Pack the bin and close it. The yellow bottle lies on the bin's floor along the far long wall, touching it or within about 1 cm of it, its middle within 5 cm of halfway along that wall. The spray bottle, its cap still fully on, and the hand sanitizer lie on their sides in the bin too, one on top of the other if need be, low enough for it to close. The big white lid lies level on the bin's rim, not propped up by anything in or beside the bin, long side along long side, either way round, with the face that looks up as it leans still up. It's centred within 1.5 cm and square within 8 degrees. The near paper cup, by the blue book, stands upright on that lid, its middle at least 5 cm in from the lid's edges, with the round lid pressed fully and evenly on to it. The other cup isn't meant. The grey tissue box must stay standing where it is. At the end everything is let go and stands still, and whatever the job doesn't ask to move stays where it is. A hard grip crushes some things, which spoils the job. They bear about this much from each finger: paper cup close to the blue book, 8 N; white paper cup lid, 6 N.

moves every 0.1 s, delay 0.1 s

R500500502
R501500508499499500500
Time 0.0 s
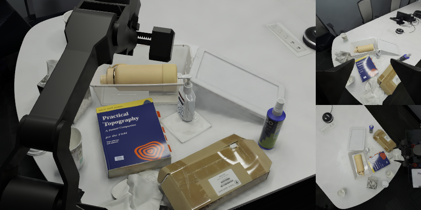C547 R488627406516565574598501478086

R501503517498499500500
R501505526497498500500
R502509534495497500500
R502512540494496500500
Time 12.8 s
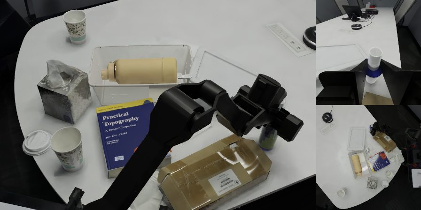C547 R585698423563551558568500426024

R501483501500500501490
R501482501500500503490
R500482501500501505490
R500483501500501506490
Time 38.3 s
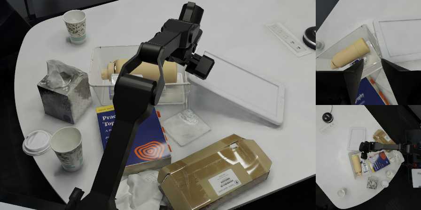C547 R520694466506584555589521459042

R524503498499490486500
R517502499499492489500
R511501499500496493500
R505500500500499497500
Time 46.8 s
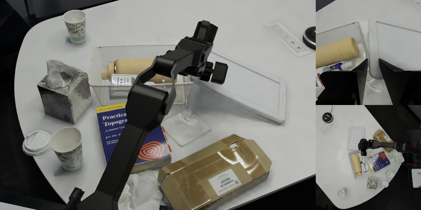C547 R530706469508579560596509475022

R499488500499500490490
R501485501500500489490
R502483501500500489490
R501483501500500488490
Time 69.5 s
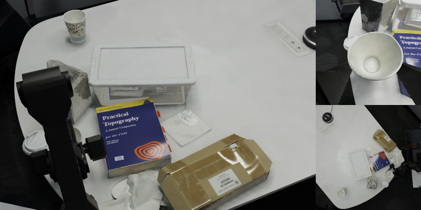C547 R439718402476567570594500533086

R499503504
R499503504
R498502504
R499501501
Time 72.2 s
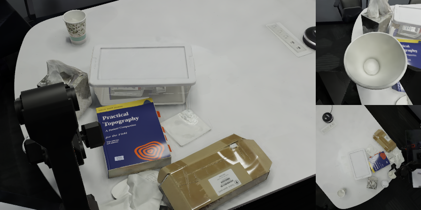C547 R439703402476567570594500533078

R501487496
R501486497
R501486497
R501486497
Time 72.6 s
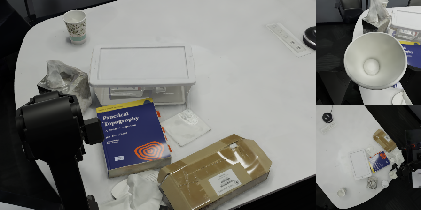C547 R439698401476567570594500533078

R502486496
R501486497
R501486497
R501486497
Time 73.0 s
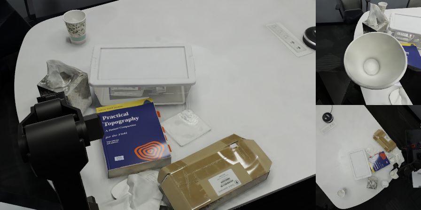C547 R440692399476567570594500533078

R501486497
R502486497
R501491498
R500496500
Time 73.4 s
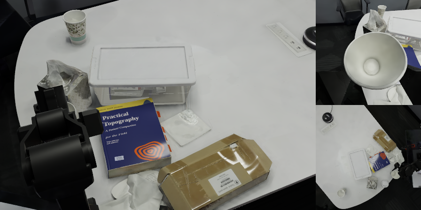C547 R440687398476567570594500533078

hold
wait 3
R500499503
R501497509501501500500
R502493518501502500500
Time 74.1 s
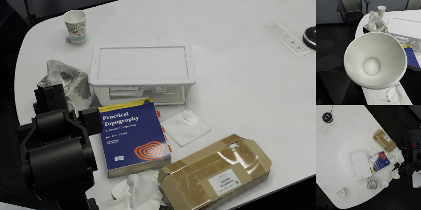C547 R440686399476567570594500533078

R505490528500504500500
R507488536500505500500
R509488542500506500500
R512488548500507500500
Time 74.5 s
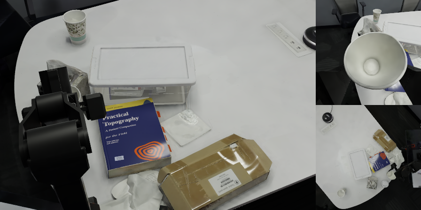C547 R442683411480567572596499527078

R517488552500508500500
R521489555501508500500
R525492556500508500500
R529493557500509500500
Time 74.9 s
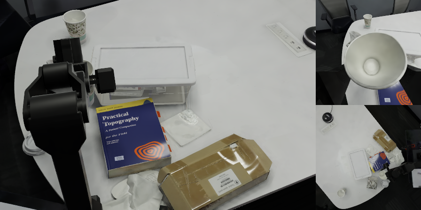C547 R450679432488567574599499517078

R533495555501509500500
R536498552500509500500
R537500548500508500500
R538501543500508499500
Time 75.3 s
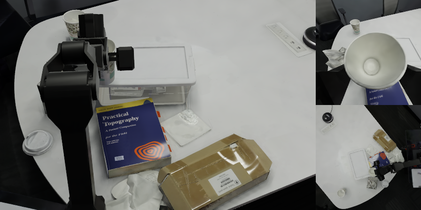C547 R463678454497566575600499504078

R538504537500508499500
R535504532501507500500
R531506525500505500500
R526506519500504500500
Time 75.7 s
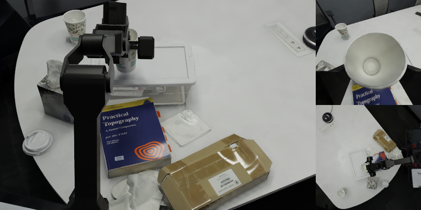C547 R478680468506566575600498494078

R519503514500503500500
R511503508
R504501503
hold
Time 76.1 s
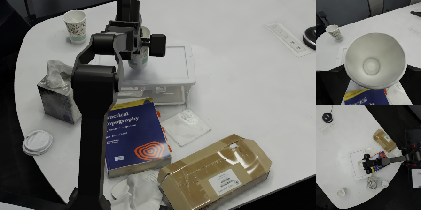C547 R485682473509566574599498490078

hold
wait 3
R500505503
R500509505499501500500
R500512506
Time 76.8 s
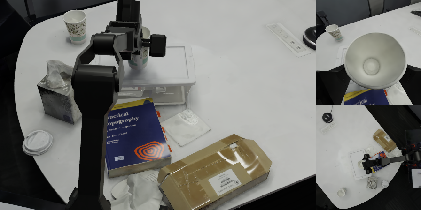C547 R485683473508567574599498490078

R500511506499500499500
R501510505
R501509504
R501507502
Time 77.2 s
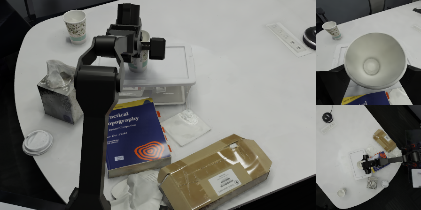C547 R484688475508568573600498490078

R500505501
R501504500
hold
R500502499499500500509
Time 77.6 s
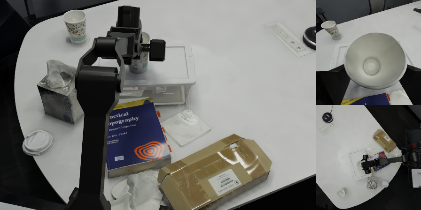C547 R485689476508567574600498490078

R500502499499500500509
R500500500500500500506
hold
hold
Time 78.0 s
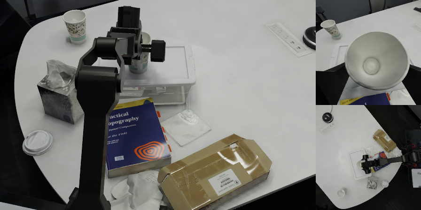C547 R484690476508568573600498490087

hold
R499497495
R499493490
R500491488
R500491488
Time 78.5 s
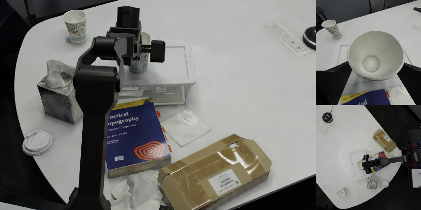C547 R484689474508568573600498490087

R498492488
R499492488
R500491488
R498492488
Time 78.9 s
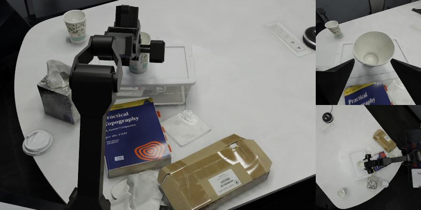C547 R484685468508568573600498490087

R499493488
R498493488
R499492488
R499493488
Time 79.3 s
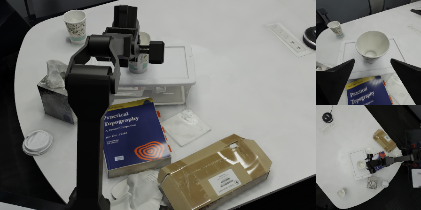C547 R483682464508568573600498490087

R500496492
R499497492
R499496491
R499495492
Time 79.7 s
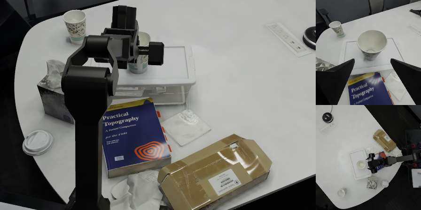C547 R483680460508568573600498490087

R499496493
R500496493
R499497493
R499496494
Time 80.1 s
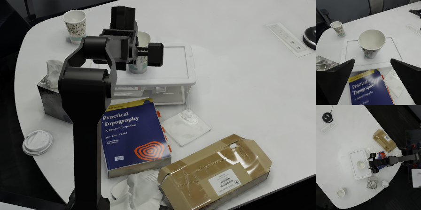C547 R483678457509568573600498490087

R500497494
R500497495
R500498495
R500498496
